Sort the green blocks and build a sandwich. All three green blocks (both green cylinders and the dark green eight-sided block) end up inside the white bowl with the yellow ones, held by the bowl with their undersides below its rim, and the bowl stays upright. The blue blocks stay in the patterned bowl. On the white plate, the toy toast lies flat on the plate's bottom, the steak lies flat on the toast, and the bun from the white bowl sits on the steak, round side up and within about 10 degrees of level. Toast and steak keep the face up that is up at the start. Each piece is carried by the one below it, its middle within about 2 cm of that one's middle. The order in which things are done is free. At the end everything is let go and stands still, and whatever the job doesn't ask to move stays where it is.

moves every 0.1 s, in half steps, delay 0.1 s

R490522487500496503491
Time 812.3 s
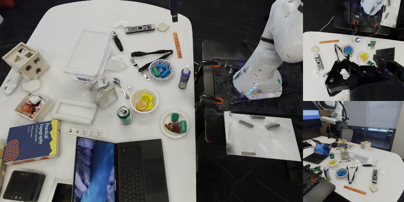C563 R529643417519597483499483401087e619536383

R480544475500494503491
R470566460500490506492
R464580448499488504500
R461584446499486504500
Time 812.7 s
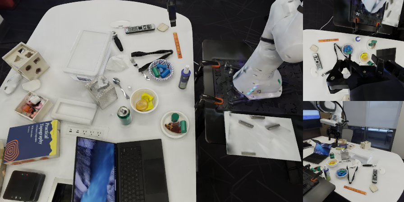C563 R527648415518597484501484401078e617536383

R470564460499490504500
R468562461497490506500
R467564460497490509500
R462572453497488509500
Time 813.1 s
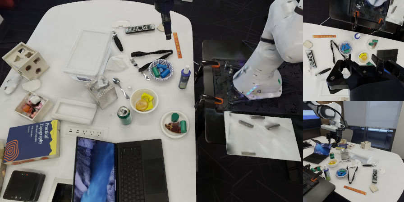C563 R522659408518597486507484401078e610536383

R471558461497490506500
R471562458499490504500
R467564457497490506500
R462574453499488507500
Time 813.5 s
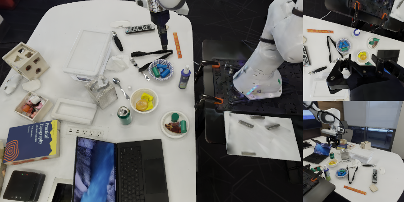C563 R518668403516598486512484402078e603537382

R471560461497490506500
R471562461497490506500
R467566460497490506500
R462572455499488507500
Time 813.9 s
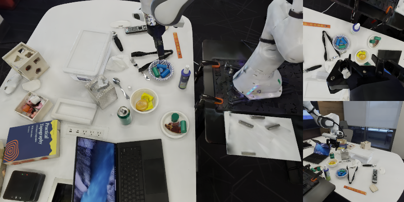C563 R514677397515598487517485403078e595539381

R470558462497490506500
R467562460497490506500
R461566460497490506500
R454572456499488507500
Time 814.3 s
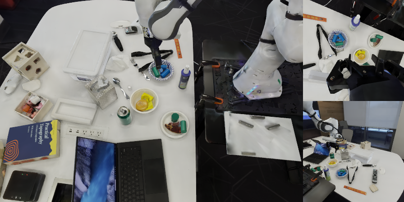C563 R511687391513598487522485404078e587542380

R463560464499490504500
R461564462499490504500
R457568461499490507500
R454574456499488507500
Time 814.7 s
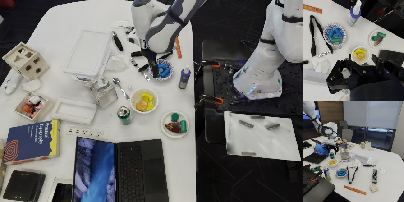C563 R507696386512599488526486405078e579546378

R463560464497490506500
R460564461499490504500
R457568461497490506500
R453576454499488507500
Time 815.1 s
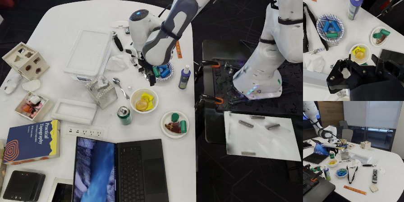C563 R502705380510599489531486406078e571552377

R461562462497490506500
R461564462499490504500
R461560465497490506500
R461558465499492507500
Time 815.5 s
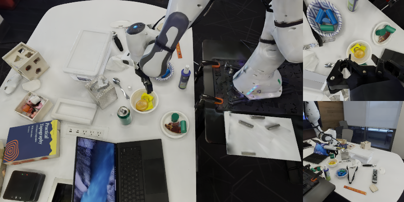C563 R498714375509599489536487408078e563558375

R464554465499492507500
R471544472499494504500
R473536476499494504500
R476530482499496504500
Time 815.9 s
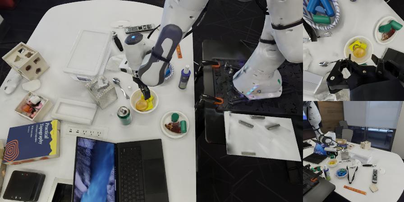C563 R495721371507599490540488409078e558564374

R477524483499496504500
R480522483
R483520483497496503500
R483520483
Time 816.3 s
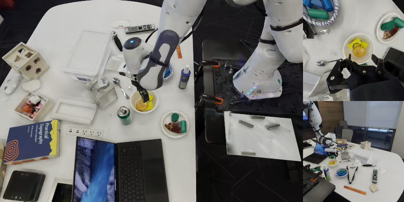C563 R493725369507599490541488410078e556567373

R484520485497496503500
R484518488
R487512490
R489508492
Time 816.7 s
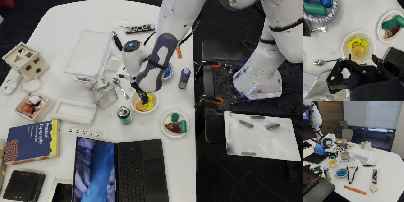C563 R492727367507599490542488410078e554569373

R490504493
R491502494
R491502494
R493502496
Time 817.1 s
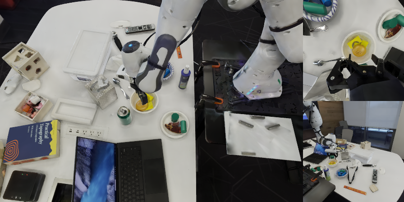C563 R491727367507599490542488410078e554569373

R494502494
R496502496
hold
hold
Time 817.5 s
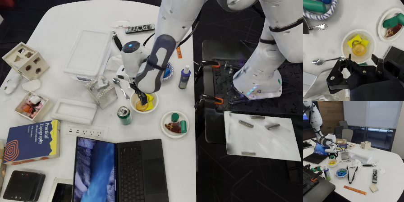C563 R491728367506599489543488411078e554570373

hold
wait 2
R504524499503500503500
R507546496506500503500
R510566496
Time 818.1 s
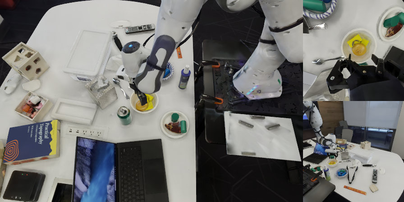C563 R490729367505599489543488411078e553571372

R511570494
R504564496
R499550496
R496538496
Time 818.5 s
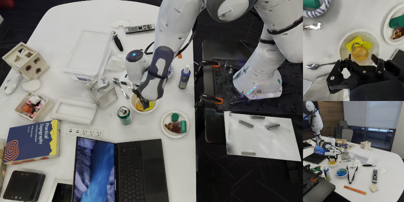C563 R492738366505600491544490411078e549577371

R494530497
R496524496
R496518499
R497516497
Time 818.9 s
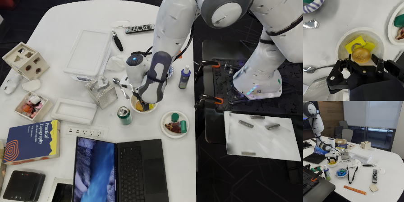C563 R492743365505600492544491411078e547581371

R499514499
R499516499
R499518499
R499514499
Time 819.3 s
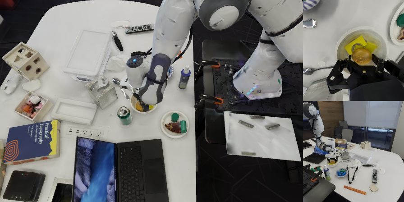C563 R492745365504600492544491411078e546583371

R499508499
R500506497
R500504497
R500504497
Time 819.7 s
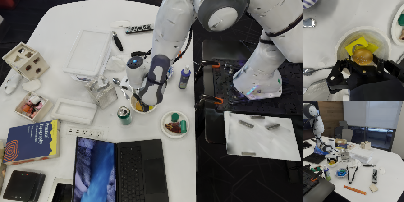C563 R492746365504600492544491411078e546584371

R500504497
R500504497
R500504497
R501504499
R503504497
R503504497
R503504497
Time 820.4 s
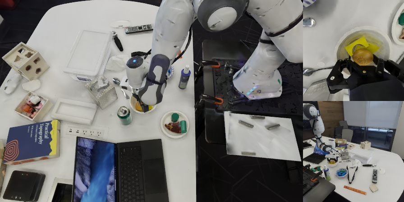C563 R492746365504600491543490410078e546584371

R504502499
R504502499
R504502499
R504502499
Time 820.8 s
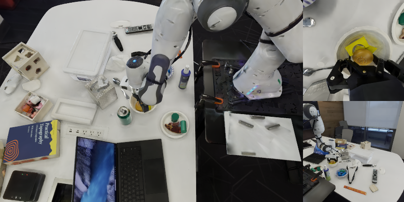C563 R492746365504600491543490410078e546584371

R503504500
R503506500
R503506500
R501506499
R501506499501500501460
R503506500501500501460
R503506500503500500460
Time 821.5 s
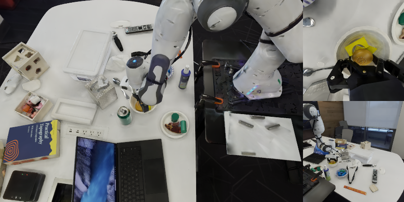C563 R492746365504600491543490410075e546584371

R501504504503500500460
R501504504503500500460
R501504504503500500460
R501504504
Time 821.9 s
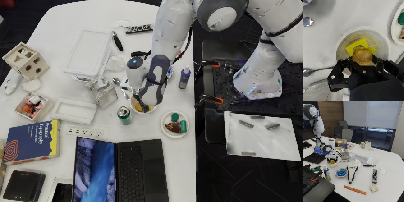C563 R492746364504600491543490410073e546584371

R501504504
R501504504
R501504504
R501494504
R500486506
R500470506
R500454506
R500424508
R502394510
R503366511503504500490
R509348514504508499490
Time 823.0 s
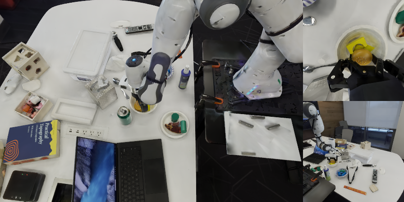C563 R490742364503599490543490410073e547580371

R529332519506520497490
R534366519507518496490
R550358520508528497490
R583370527508536497490
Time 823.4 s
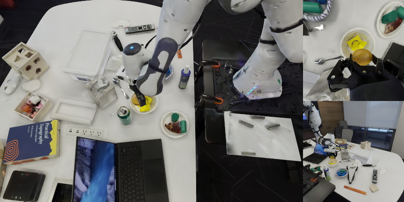C563 R490725365503600491536491407073e555568370

R615374533508544497490
R602400527507534498490
R605424526504530499490
R602444527504528501490
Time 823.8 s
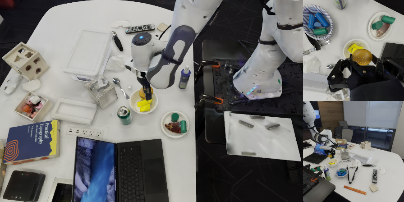C563 R500713368503600494519494402073e566557368

R607460531504528501490
R582466524504522504490
R580478521504524504490
R581490520504528504490
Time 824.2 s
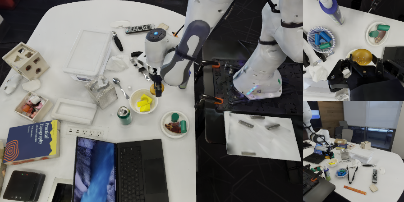C563 R513712371504600496507496400073e572551369

R588502521504532504490
R577524518504534504490
R560544513503534506490
R543562513503534506490
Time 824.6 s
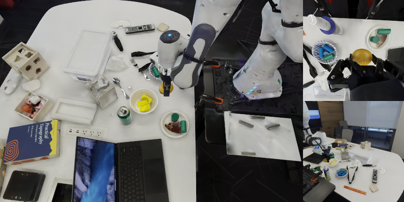C563 R525716373503600497492498400073e572552369

R524550515504524504490
R512560517503522503490
R499568513503522503490
R489578509503526506490
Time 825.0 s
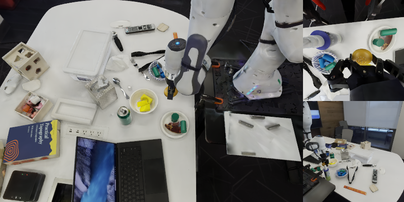C563 R530725374502600499480499402073e564558371

R486562509503520503490
R487562510503518503490
R486554509503514503490
R485546507503512506490
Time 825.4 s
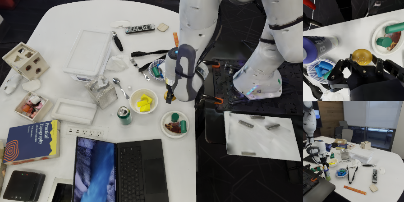C563 R531736374502600499472500404073e554568374

R486540509501510504490
R486532512501506504490
R486526514501504504490
R486518514
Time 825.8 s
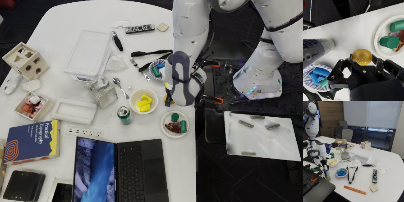C563 R531744373502600499468500405073e549576377

R487508513
R487504513
R487502513
R487504513
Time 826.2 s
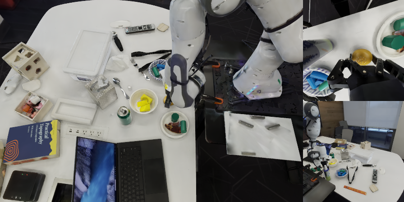C563 R531747373502600499467500406073e547580378

R487506513
R487502513
R487496513
R489496514
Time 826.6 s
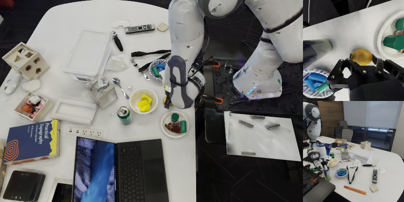C563 R531749373501600499466500406073e546582378

R489496514
R489496514
R489496514
R490496513501498501515
R495496511501500501515
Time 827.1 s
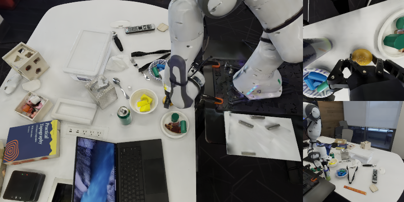C563 R530749374501600499467499406073e546582379

R497496509501500501515
R500496506503498500509
R501496504
R503496503
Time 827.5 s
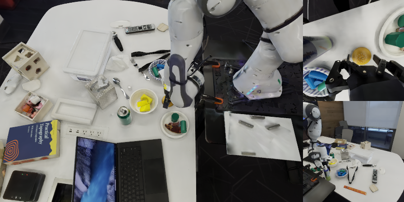C563 R529749375500600500467500406087e546582380

R503496500
R503496497
R503496497
R501494499
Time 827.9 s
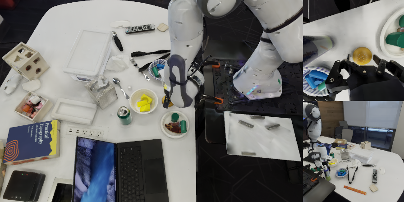C563 R529749375500600500467500405087e546582379

R501494499
R501494501
R501494501
R501494501
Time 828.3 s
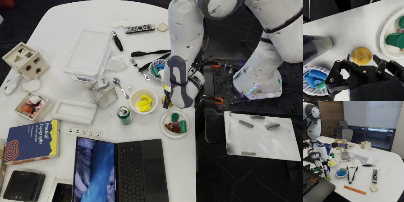C563 R529749375500600501468501405087e546582378

R503496500
R504496499
R504498499
hold
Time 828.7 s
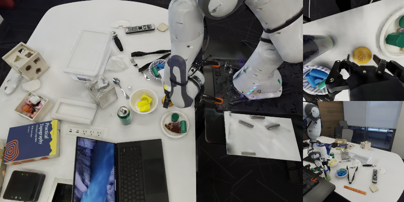C563 R529748375500600501468501405087e546582378

hold
hold
hold
hold
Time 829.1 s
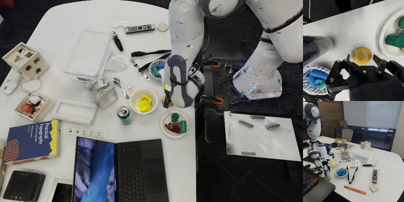C563 R529748375500600501468501405087e547580378

hold
R499476499
R499452499
R499416496499508501466
R501386493500514500466
R508366474500524500468
R513356455500532500478
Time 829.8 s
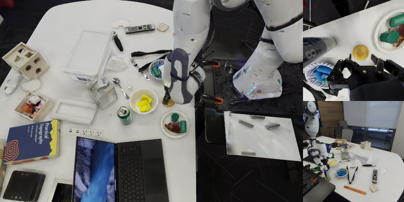C563 R529739375501600500462500407071e552572375

R520382428501530501488
R527414412501528501500
R531444410501524501500
R531476416503524500500
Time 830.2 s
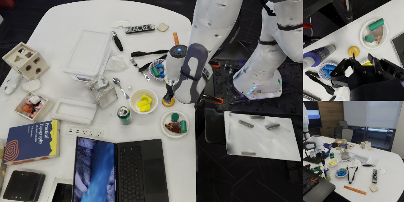C563 R530723364501600499448499415053e567557362

R526496422503524500500
R520508425504524501500
R513540443503522503500
R505566463503518503500
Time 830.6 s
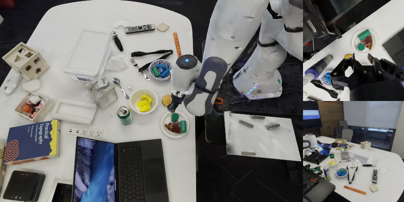C563 R536720350501600499438500422053e572555353

R494572486504514501500
R486582500504508501500
R479580505503506503500
R480574503
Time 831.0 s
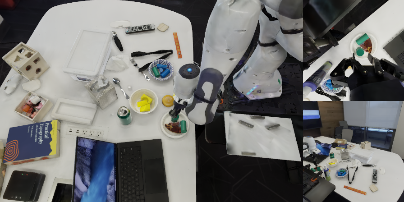C563 R538727347501600499433500426053e567560352

R482568502
R483560500
R483552497500494503500
R483540497500492503500
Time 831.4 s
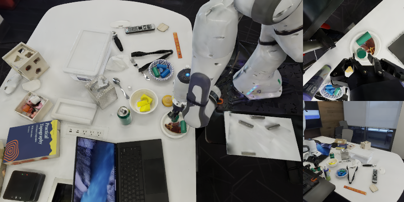C563 R538734347502600500430501429053e559567354

R483536497501492504500
R484534499501492504500
R486530497501492504500
R486532497500494503500
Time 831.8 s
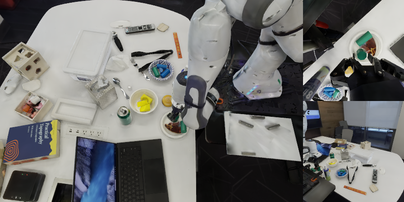C563 R538737347502600500430501428053e556570355

R486534500500494503500
R486530500500494503500
R486526500501494504500
R486522500501492504500
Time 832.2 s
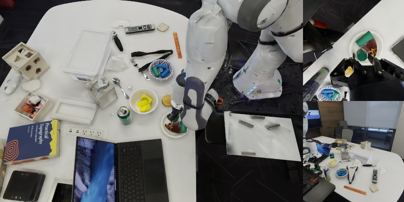C563 R538739347502600500430501429053e555572355

R486520497501492504500
R487518499501492504500
R487518499501492504500
R490516499500494503500
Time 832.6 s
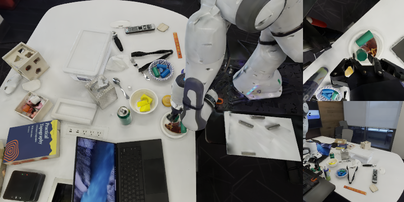C563 R537740347501600500431501428053e554573355

R494512500
R496508501
R497502503
hold
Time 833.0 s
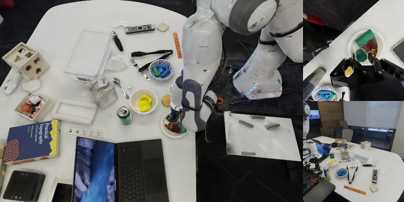C563 R536742347500600500432500426053e552576356

R500496500
R501496499
R501496499
R501496499
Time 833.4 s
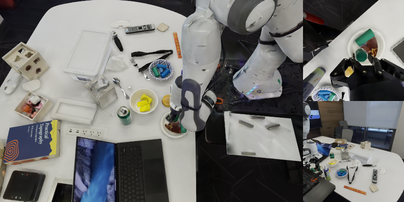C563 R536742347500600500432500426053e552576357

R500496500
R500496500
R501496501
R501496501
R501496501500500500460
R501496501500500500460
R501496501500500500460
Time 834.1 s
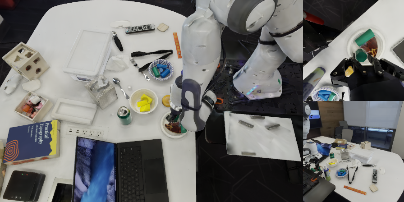C563 R536742347500600500432500426046e552576357

R501496501500500500460
R503496500500500500462
R503496500500500500462
R503498500500500500462
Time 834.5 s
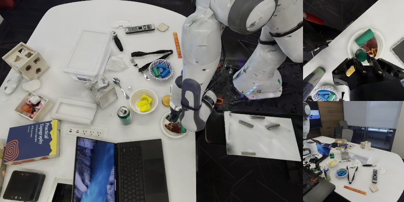C563 R535742347500600500433500426038e552576357

hold
hold
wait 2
R499474499
R500448500
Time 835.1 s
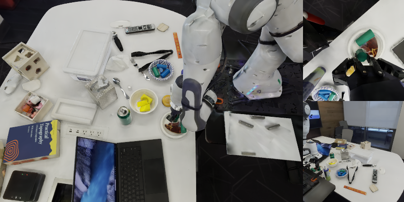C563 R536741347500600500433500426038e553575356

R493412504500510500490
R487384507500520497490
R455378523499534499490
R428382531497542500490
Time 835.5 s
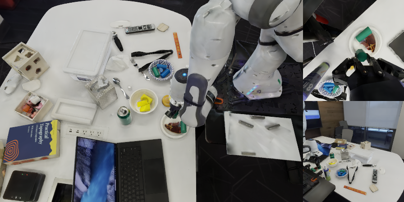C563 R533732350500600501430501429038e561566353

R419416535497540500490
R419450544499536499490
R420480551500530497490
R437498536500522497490
